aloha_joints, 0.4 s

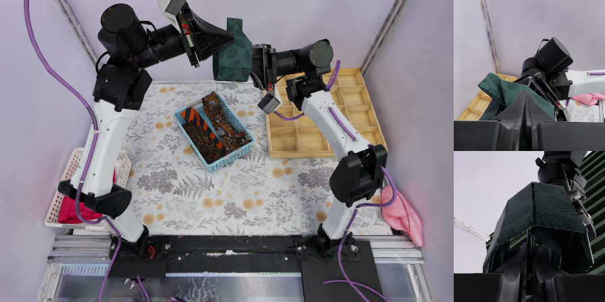R joints 21 104 101 44 -85 -104, 326 -3 529, -30 95 8, -78 -29 55, 4. L joints -25 97 133 -21 45 -10, 309 8 597, 31 -94 16, -95 -32 -4, 0. Camera -171 -1 960, 50 2 -87, 1 -100 -2
[-0.431, 1.701, 2.322, -0.363, 0.785, -0.177, 0.00, 0.364, 1.812, 1.762, 0.775, -1.477, -1.812, 0.05]

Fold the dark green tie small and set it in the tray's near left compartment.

[-0.314, 1.871, 2.460, -0.301, 0.939, -0.272, 0.00, 0.360, 1.747, 1.876, 0.162, -1.481, -1.373, 0.00]
